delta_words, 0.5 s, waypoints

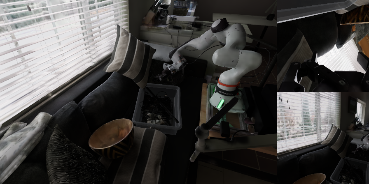R 144 784 1231, -80 26 -54, 39 -46 -80, 87. Camera 1080, 0 59 81, 100 0 0

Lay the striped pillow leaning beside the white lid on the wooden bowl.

R left 19 down 59 away 79 tipnear 6 cw 15 tipleft 7 close 1
